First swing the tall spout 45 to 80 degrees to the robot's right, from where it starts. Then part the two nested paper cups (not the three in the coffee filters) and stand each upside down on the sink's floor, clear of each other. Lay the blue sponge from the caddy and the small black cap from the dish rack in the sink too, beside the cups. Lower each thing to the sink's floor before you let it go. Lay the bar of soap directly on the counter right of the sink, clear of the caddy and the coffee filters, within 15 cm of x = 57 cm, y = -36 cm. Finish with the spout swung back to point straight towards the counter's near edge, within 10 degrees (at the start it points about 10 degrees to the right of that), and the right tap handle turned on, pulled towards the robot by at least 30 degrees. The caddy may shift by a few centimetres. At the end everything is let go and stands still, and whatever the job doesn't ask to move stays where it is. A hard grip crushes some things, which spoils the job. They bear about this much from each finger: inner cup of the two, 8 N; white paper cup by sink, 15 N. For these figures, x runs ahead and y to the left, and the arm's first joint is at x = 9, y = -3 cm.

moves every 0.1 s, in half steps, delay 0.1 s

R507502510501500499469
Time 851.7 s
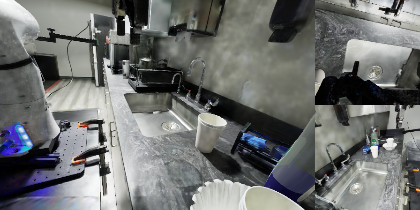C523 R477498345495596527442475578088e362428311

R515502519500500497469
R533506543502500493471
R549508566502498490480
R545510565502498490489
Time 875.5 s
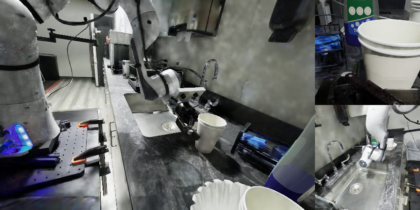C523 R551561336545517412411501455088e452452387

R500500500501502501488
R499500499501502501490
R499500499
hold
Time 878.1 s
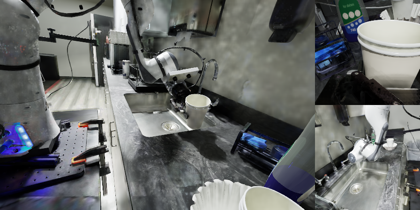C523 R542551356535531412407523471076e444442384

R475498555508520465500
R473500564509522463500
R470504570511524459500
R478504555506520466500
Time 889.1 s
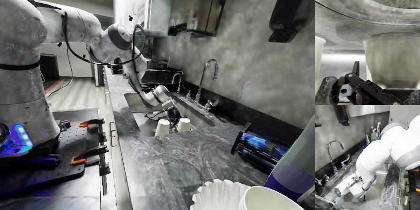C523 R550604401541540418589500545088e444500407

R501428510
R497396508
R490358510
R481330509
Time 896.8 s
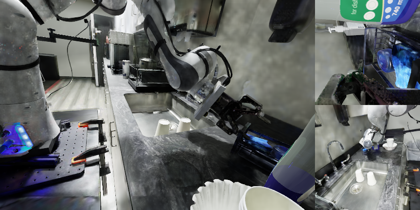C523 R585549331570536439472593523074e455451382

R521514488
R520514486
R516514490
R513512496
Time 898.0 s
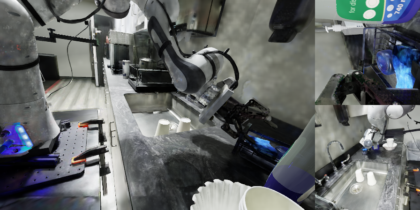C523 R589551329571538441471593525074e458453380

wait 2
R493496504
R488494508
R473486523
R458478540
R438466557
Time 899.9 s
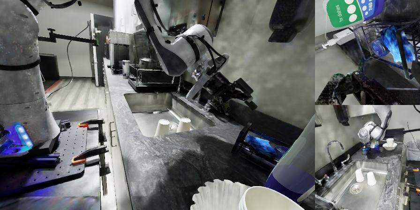C523 R577540342563555445489577563074e447435373

R466486494549526503500
R466488494549528503500
R468494492547530502500
R470498492544532500500
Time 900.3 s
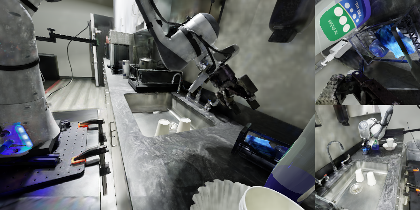C523 R577537341557566451502559581074e446431365

R475504491541534500500
R479510490538538499500
R483512488537540498500
R489512486535542497500
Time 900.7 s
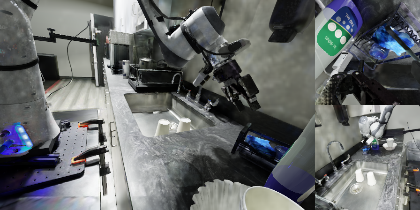C523 R577536340552573456518540590074e446429360

R493512484533546497500
R495512483533546497500
R495512483533548497500
R493514481533548497500
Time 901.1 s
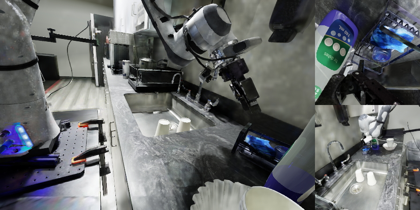C523 R578536338548579461538522590074e448429358

R493516481531550498500
R493518481531550498500
R495520483531548498500
R496522484533548499500
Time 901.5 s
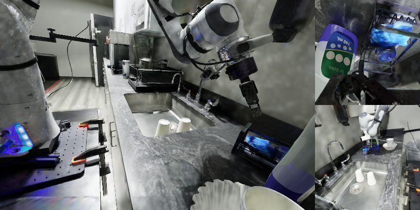C523 R580536336544583465558504582074e449429356

R496524484533548499500
R497524486533548499500
R497526486531548501500
R497526489531548501500
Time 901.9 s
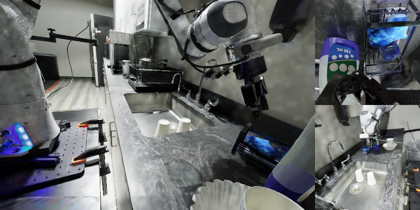C523 R582536334541586471574487566074e451430353

R497528489532548502500
R497530491534548501500
R496532490532550502500
R496534490530550505500
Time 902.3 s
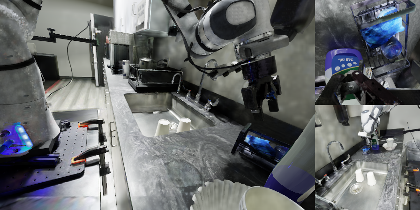C523 R584536331539589476586474545074e453431352

R496536493527552508500
R496538496525552509500
R497540497527554511500
R497542497525554512500
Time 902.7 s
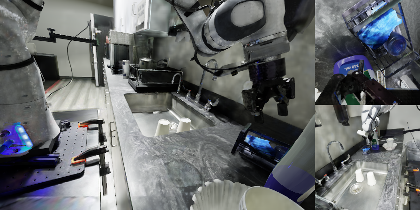C523 R585537329535591479593469519074e455433351

R497542497525554512500
R499540499525554512500
R499540499527552511500
R500540500527552511500
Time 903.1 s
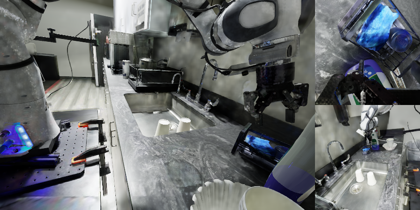C523 R587540327529594482595469490074e458436351

R496536504520538512500
R494534506518536510500
R494534508521540510500
R493532510518534510500
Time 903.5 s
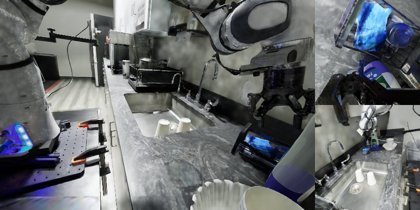C523 R588542325525596485591472468074e462439351

R494532508518534510500
R494534508521534510500
R493532510518530510500
R491530511515524510500
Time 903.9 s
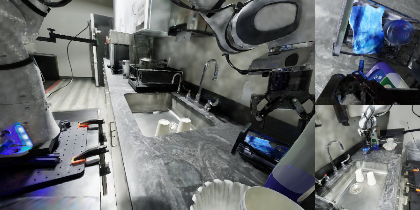C523 R589543324522597489584475452074e464441350

R490528515511514509500
R488524520510508510500
R485524522508504509500
R484522521508504509500
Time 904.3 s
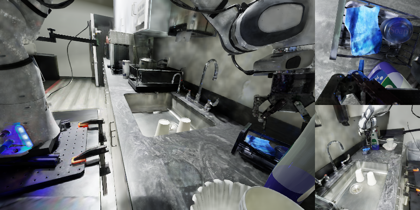C523 R590544323521597490581477446074e465443350

R484522521508504509500
R487520515507502507500
R493512510
R496506504
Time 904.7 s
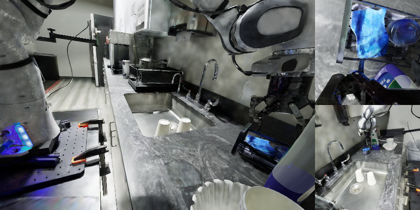C523 R588546325518598493580481443074e465443350

hold
hold
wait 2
R499510501501502504506
R500520503504504507506
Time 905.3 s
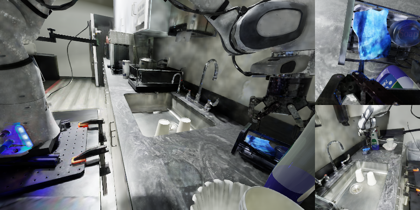C523 R588547326517598493580482443075e466444350

R503534503507506510505
R507542502508506512500
R510546502510506510500
R511542500510506510500
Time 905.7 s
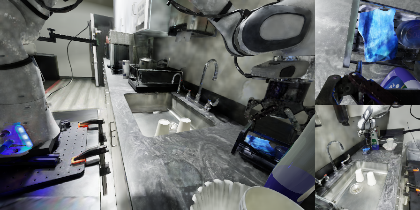C523 R587551327512599497580489441081e468447350

R511534500508506509500
R511522500504504504500
R511518500504502504500
R507518502504502504500
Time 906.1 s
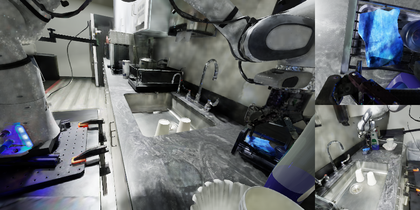C523 R588556327507600500579494439081e471451348

R507520502507502504500
R507522499507502504500
R506518497
R506514497
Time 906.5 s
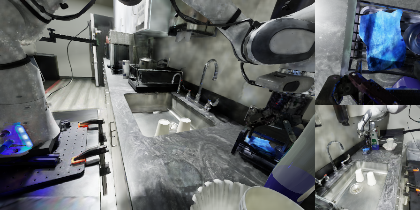C523 R588558328505600503578498438081e473453347

R506508497
R506504500
R504502499
R503504500
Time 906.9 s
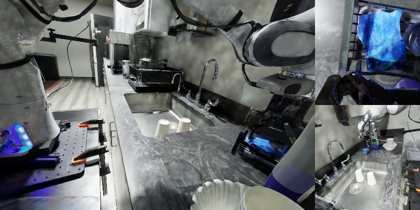C523 R588559327504600504578499438081e473455346

R501504499
R500504497
hold
hold
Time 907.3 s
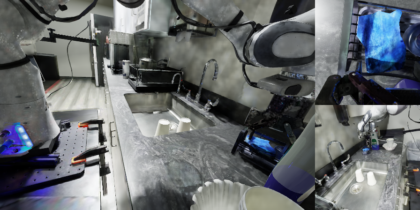C523 R588559327504600504578499438081e474455346

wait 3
R500506500501500501500
R500512500503498503500
R501518499504498504500
R503520500506500506500
R504522499506500506500
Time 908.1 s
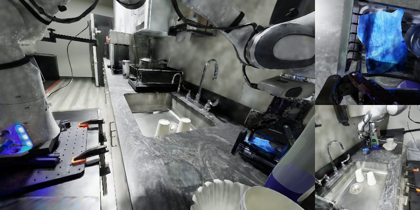C523 R588561327503600505579501438081e474456345

R506520500504500504500
R506518500
R504516502
R503512503
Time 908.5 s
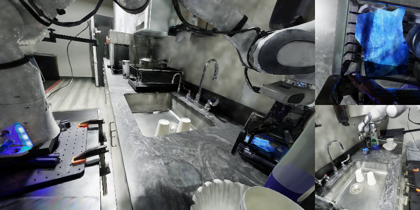C523 R588564327501600507579504439081e476459344

R503506503
hold
hold
R499500501501500501460
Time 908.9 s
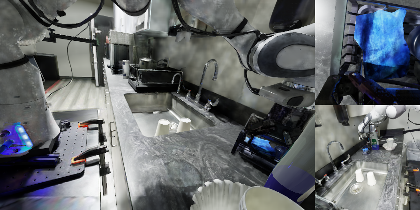C523 R589565327501600507579504439081e477460344

R499500501501500501460
R499500501500500500460
R500502500500500500460
R500502500500500500460
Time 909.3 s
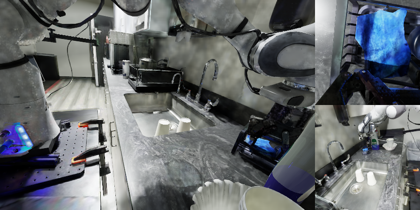C523 R589564327500600508579504439058e477460344

R500502500500500500460
R500502500500500500460
R500502500500500500460
hold
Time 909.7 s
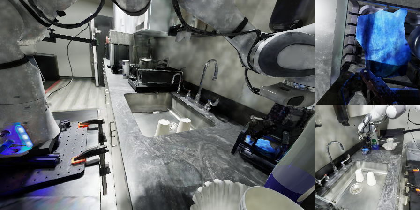C523 R589565327500600508579505439056e476460344

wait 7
R499496499499504499490
R496490498499508499490
R494470494494514494490
R492450491490520490490
R489414491481518480490
R482384493472514474490
R464366506471502472490
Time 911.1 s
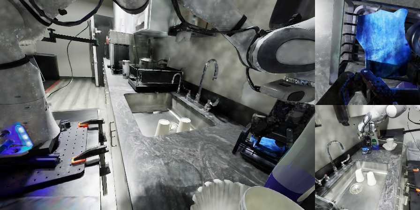C523 R591560326506600503576498435056e474457346

R449360521474490473490
R428386541482480481490
R411414552489474488490
R411442549494474494490
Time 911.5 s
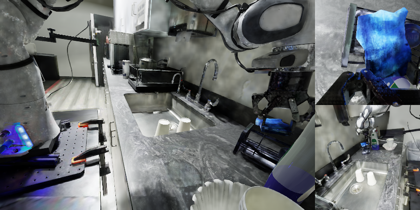C523 R589542329518598492579480441056e465443352

R410464553497470497490
R410476559500470500490
R409482564500468500490
R425484552501474499490
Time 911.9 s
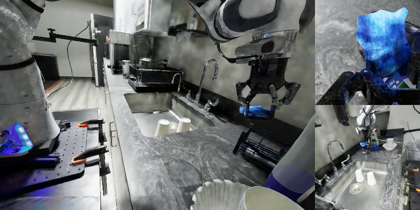C523 R580538338519598494586480453056e456434353

R427484556501474499490
R424482559503472500490
R418482567503470500490
R429482556501476499490
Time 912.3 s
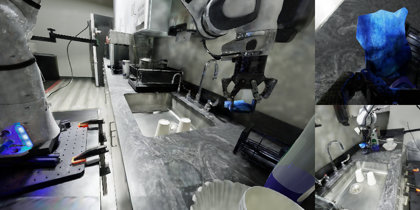C523 R572537347518598497592483464056e450429353

R427482559501474499490
R426482562503472500490
R421482567503468500490
R432484554501474499490
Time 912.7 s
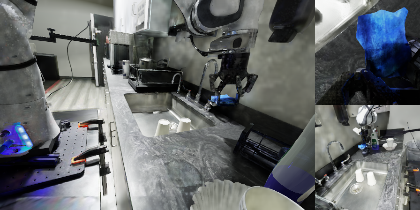C523 R564536357516599501596485476056e445425352

R428484555501474499490
R425486558501472499490
R422488566503468500490
R434488552501474499490
